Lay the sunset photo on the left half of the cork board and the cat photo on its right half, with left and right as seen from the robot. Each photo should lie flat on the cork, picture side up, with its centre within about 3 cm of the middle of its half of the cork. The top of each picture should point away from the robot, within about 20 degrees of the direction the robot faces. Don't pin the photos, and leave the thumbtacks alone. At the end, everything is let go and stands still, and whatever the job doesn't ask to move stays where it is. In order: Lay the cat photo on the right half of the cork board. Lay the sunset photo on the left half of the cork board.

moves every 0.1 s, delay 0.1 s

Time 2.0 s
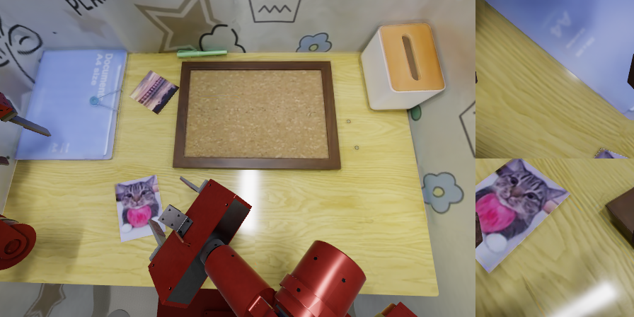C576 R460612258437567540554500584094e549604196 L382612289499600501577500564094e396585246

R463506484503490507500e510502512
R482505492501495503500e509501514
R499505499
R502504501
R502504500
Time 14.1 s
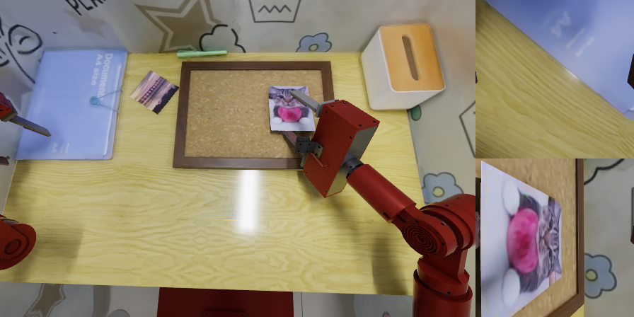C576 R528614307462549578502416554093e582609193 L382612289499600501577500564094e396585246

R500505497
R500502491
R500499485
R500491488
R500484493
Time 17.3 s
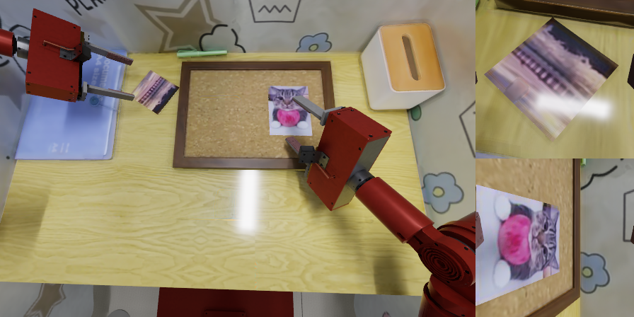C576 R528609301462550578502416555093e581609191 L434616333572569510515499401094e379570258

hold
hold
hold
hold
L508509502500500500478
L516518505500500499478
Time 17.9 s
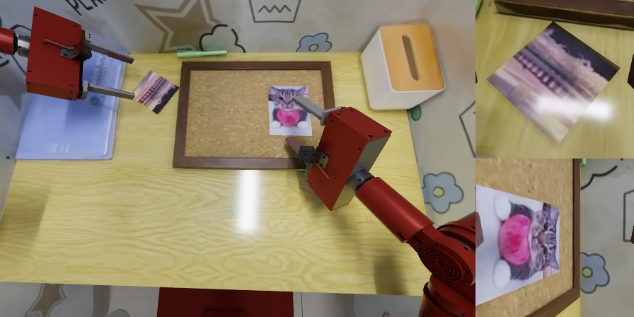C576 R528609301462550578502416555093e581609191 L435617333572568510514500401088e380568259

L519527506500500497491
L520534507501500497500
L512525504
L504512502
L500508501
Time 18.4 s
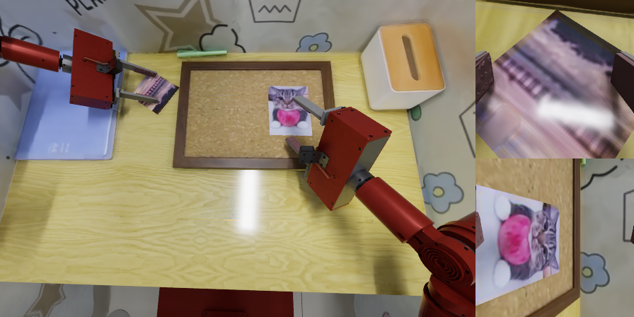C576 R528609301462550578502416555093e581609191 L442630336575566510514500401073e385561263

L500507500
L500504500500499499500
L499502499500498499500
L499502496500494499500
L499503494501491498500e496569460
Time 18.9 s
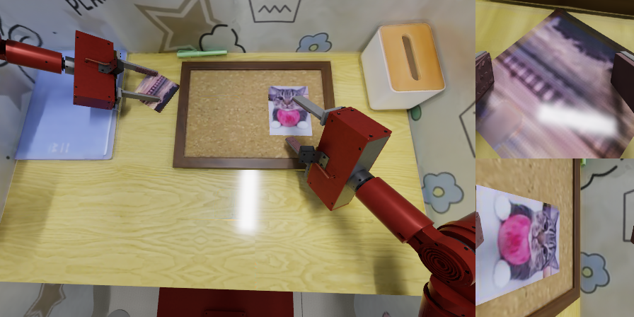C576 R528609301462550578502416555093e581609191 L443630337576564513517500401073e385563261

L497506486501487497500e498566452
L498504483501486497500
L498506475501486497500
L497505471501486497500
L498503464502488497500
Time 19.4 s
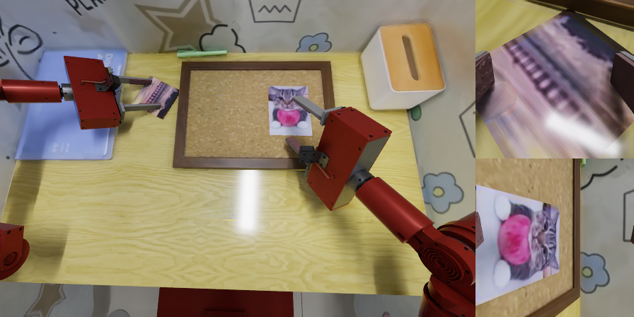C576 R528609301462550578502416555093e581609191 L442630329574559534541501409072e386593237

L497504457502490497500
L498505455501496497500e499523448
L499503456501501498500e491515458
L499503454501506499500
L500504454501509499500
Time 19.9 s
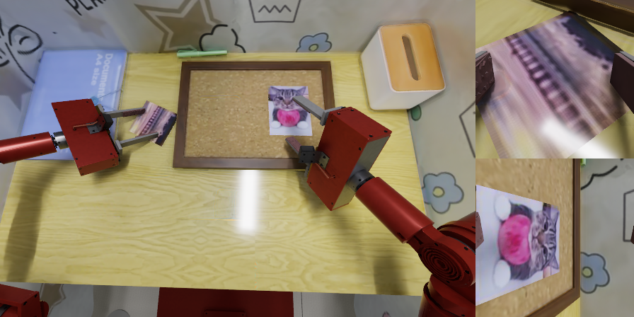C576 R528609301462550578502416555093e581609191 L441630308574553542550500413072e387606211

L499504461500510499500
L500503467500511500500
L499501478500508500500
L499499487500505500500
L500488494
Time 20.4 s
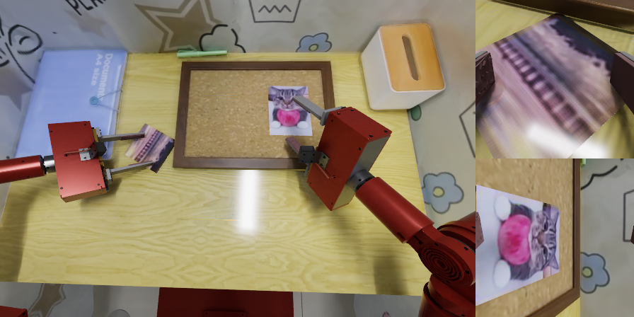C576 R528609301462550578502416555093e581609191 L441630292581551530535500406072e381608203

L500477498
L500484500
L500496500
hold
hold
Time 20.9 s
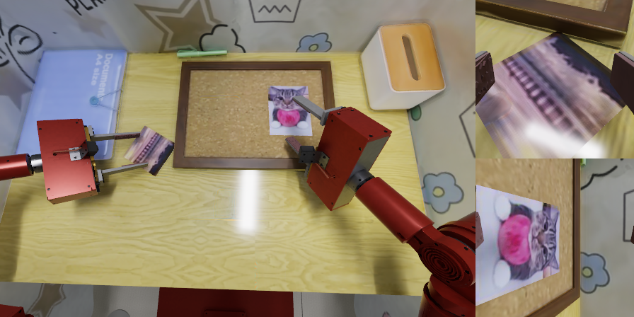C576 R528609301462550578502416555093e581609192 L441625290581551529534500406072e380607206

R485498499497497508500 L492494509492495502500
R470495498495494516500 L484487518484489503500
R455493497491491522500 L475480524478482504511
R445493496488490525500 L469479524473477505511
R442494495487491524500 L466481520474474506510
R440496493485491522500 L464484516476473507507
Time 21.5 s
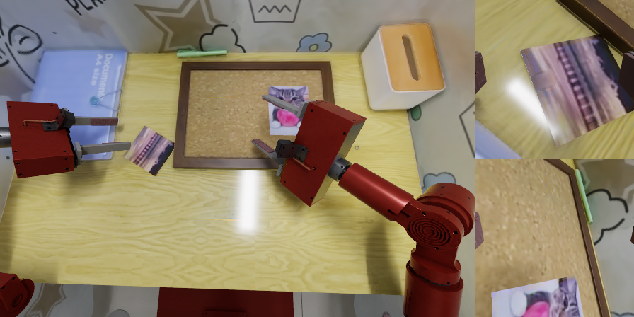C576 R504606300433541562523432570093e575608198 L427617301564571529566468432087e381601223

R441499492483492517500 L464488508477472507507e514482533
R441502491482492514500 L463489503478470508505e515482530
R441506489480492510500 L462492497480469509500
R442508488478492507500 L462494492481469510500
R443511487477493502500 L462496487481468510500
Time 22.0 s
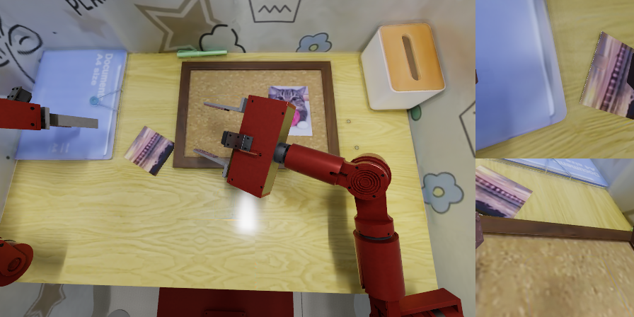C576 R476608296417539539526464590093e561604207 L408613302537589525593464489094e386593237

R444513485476493498500 L461497484482468511500
R455512487480493496500 L461499479483468512500
R465510489484494495500e487477534 L461500476484468512500
R481505495491497497500e499487523 L467500479487473510500
R496500500 L474500482489479508500
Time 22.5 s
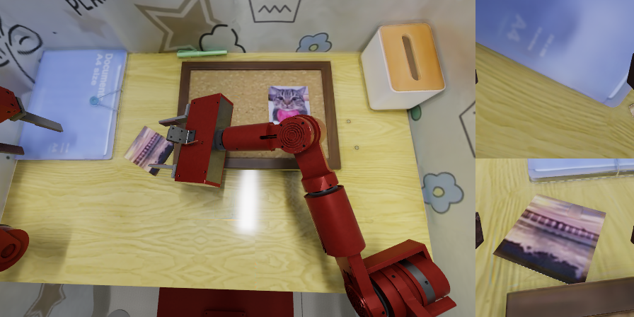C576 R452615290416552513514499599093e549593223 L388612292506600508585491552094e389587244

L487500490494489504500
L497500498499498501500
hold
hold
R491510502500500500479
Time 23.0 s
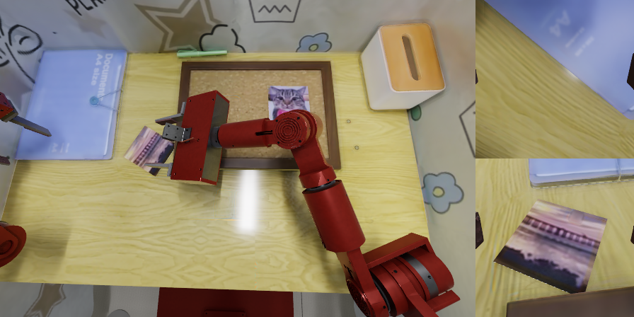C576 R451614291415552512514500599093e548592225 L383612289500600501577499564094e389586246

R482519505500501500479
R477528506500501500491
R475536506
R485527503e496494506
R496513501e504500503
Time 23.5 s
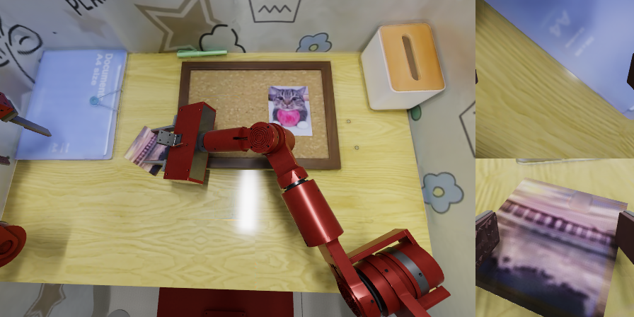C576 R442628293416553512515500599072e544589226 L383612289500600501577499564094e389586246

R500508500
R501507500
R500506496500501500500
R499503491
R498503480501502501500
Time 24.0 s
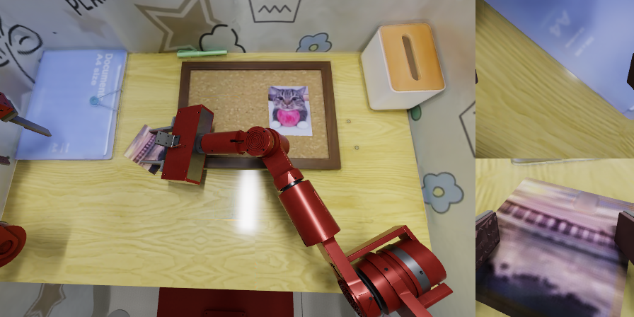C576 R441630293415551514516500599072e545590225 L383612289500600501577499564094e389586246

R497503471501503501500e511521474
R497504462500503501500e514523468
R497504457501503501500
R497504454500504501500
R498503453500505501500
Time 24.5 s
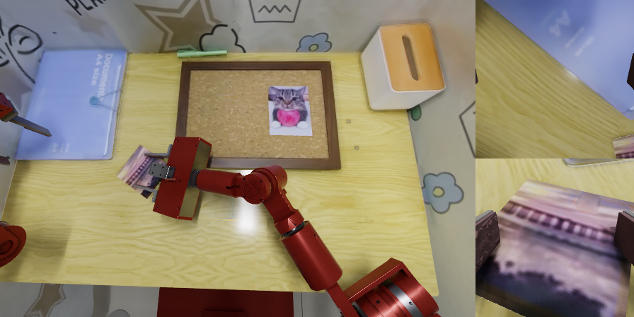C576 R439630276415548520523500597072e548600209 L383612289500600501577499564094e389586246

R498503453500505500500
R499503453500505500500e511510459
R499504453500505499500e511508460
R499504454500505498500
R499503455499505497500
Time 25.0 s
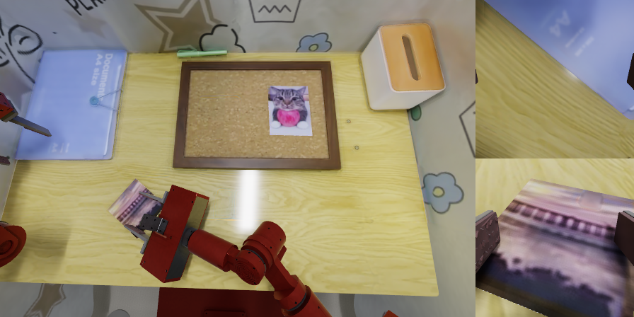C576 R437630253417547530533500594072e551605186 L383612289500600501577499564094e389586246

R498503453499505497500
R498504459499505497500e499494461
R498503465498504497500e499494470
R499501477499502497500
R499499485
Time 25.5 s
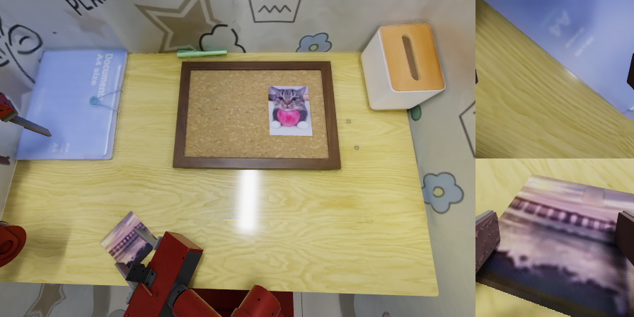C576 R435630234422551536542500591071e548603165 L383612289500600501577499564094e389586246

R500501492
R500502497
R500502499
hold
R501502495
R501503491
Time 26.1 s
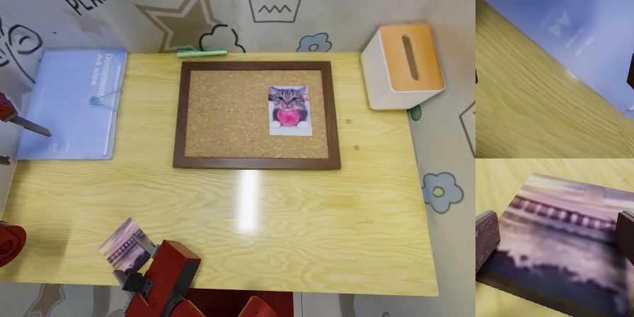C576 R435630230422552536542500591071e548601161 L383612289500600501577499564094e389586246

R501503483
R500503477
R501503474e508499488
R501502474e509499490
R501503480
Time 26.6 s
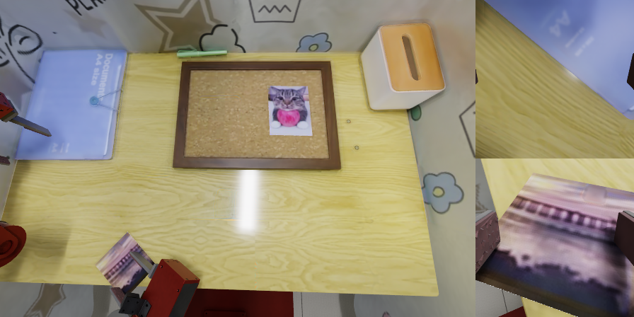C576 R435630221422551536542500591071e550600155 L383612289500600501577499564094e389586246

R501503485
R503485490513492496494
R505468491526484493494
R506473492535480492494e526518526
R508486491540479491495e532519532
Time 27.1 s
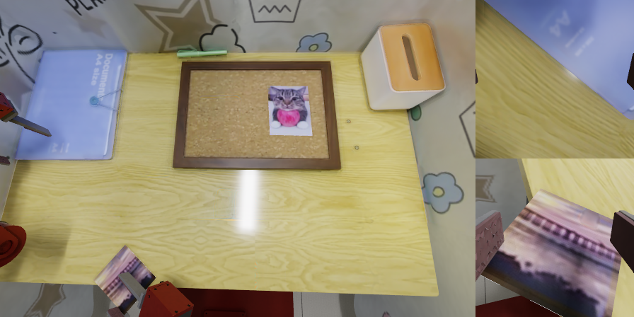C576 R436623213421549536526474593065e556602154 L383612289500600501577499564094e389586246

R509494490543479491494
R509496489543480491500
R511500487542482490494e527505509
R512502486544483490495e526502502
R512504486536487491495
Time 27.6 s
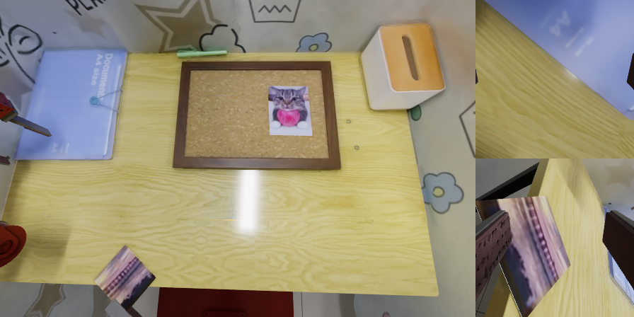C576 R441620207415534540486412546056e571608166 L383612289500600501577499564094e389586246

R510504487529491493500
R506502493515495497500e509497488
R502502497503499499500
hold
hold
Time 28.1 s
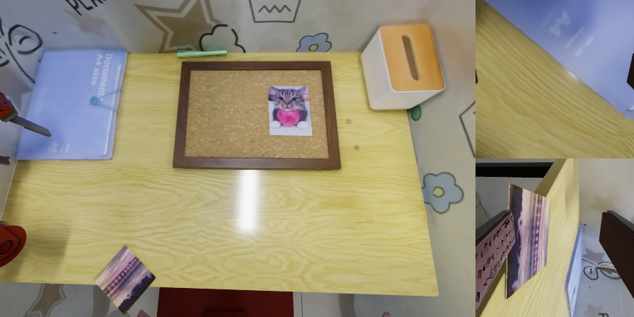C576 R444621202413528541474404512053e578608163 L383612289500600501577499564094e389586246

hold
hold
R501509501502500504495
R502517502503500509495
R502521501505500512491
R500519501507500514493
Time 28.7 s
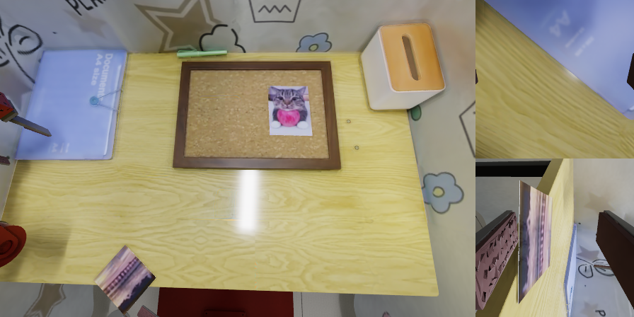C576 R444625204411518542484402508046e578607159 L383612289500600501577499564094e389586246

R494515503505500512487
R488509506504500511489e469496495
R484504510502500506490e475502509
R481499513500500502493
R488498508501500501470
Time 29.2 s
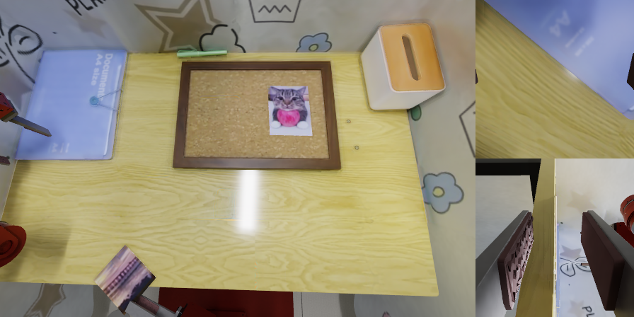C576 R439631207409500542500400500028e567603150 L383612289500600501577499564094e389586246

R497499502500500500472
R500500500500500500488
hold
hold
hold
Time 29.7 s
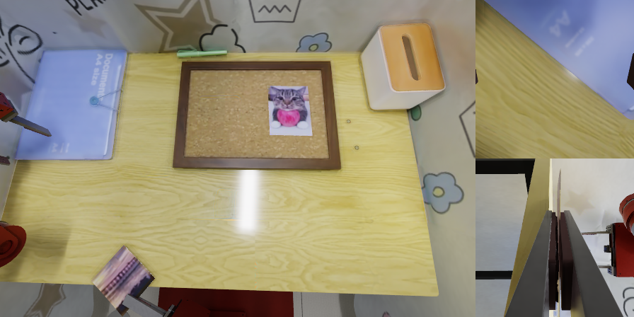C576 R437631208410499543501400500001e564603152 L383612289500600501577499564094e389586246

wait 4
R499492501499502499499
R499484502498504498499
R503471512496508496499
R507461522494511494499
R514463535493513494499
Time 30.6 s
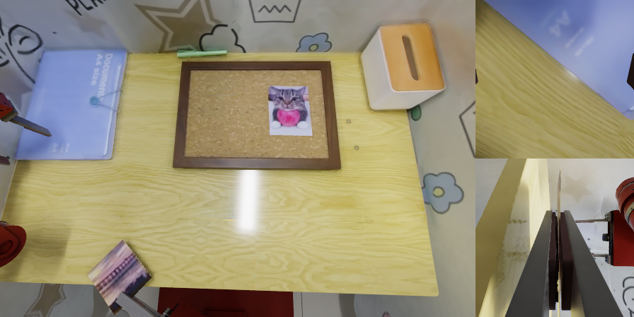C576 R438621213414505551497400504001e565602149 L383612289500600501577499564094e389586246

R519469545493513494499
R522476551493513495499
R523482554493512495499
R524486556493511496500
R525489556494511497499
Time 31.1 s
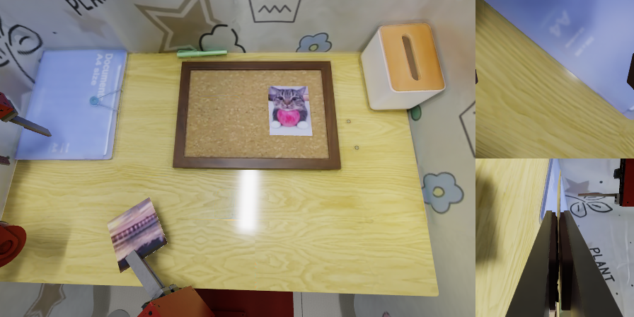C576 R451608240430523568489403521001e563604157 L383612289500600501577499564094e389586246

R526494555494511497500
R525494556494511497499
R525496557494511498500e486505538
R525498557493511498499e488504543
R526501558494512498499
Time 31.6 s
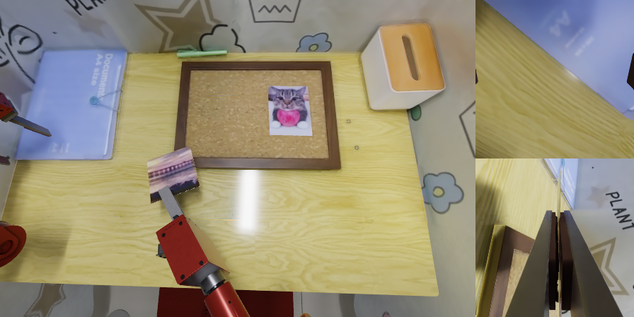C576 R464606267445534577490406534001e557606171 L383612289500600501577499564094e389586246

R525502557494512499499
R524506557492512499499e486496544
R523507557492513499499e488494550
R520509552493514499499
R517512549492514499499
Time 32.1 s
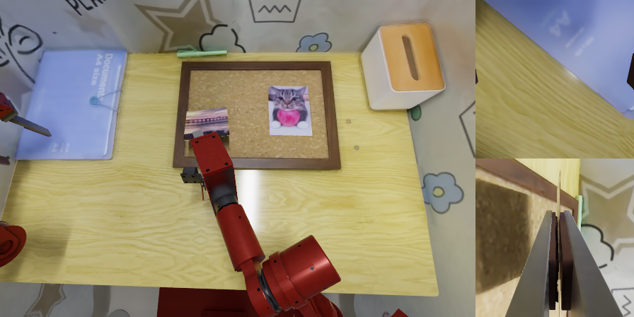C576 R478610297465546582497413548001e551605193 L383612289500600501577499564094e389586246

R511513535495508500499e501493536
R507512524e519500533
R506512516
R503509511
R501506505
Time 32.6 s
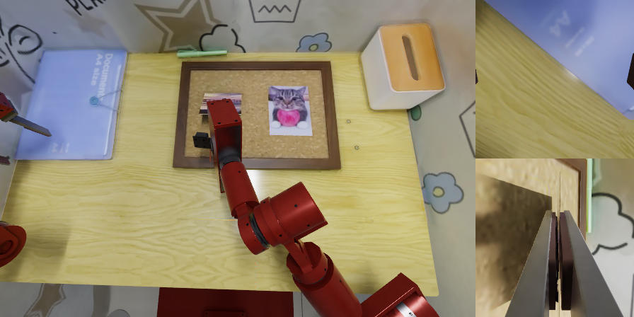C576 R483616311473551582502416553001e551602206 L383612289500600501577499564094e389586246

Re506500506
Re506500505
hold
hold
hold
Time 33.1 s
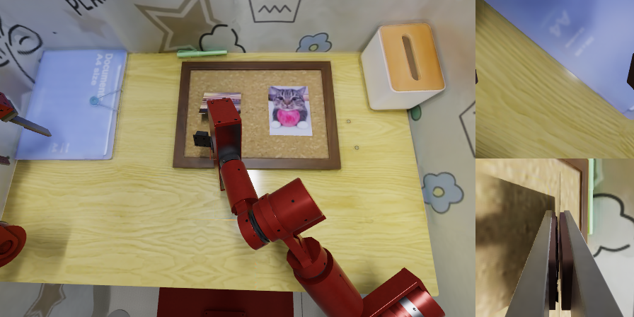C576 R483617312473551582502415553001e552602208 L383612289500600501577499564094e389586246

R500500500500500500540
R500500500500500500540
R500500500500500500540
R500499500500500500540
R500500500500500500533
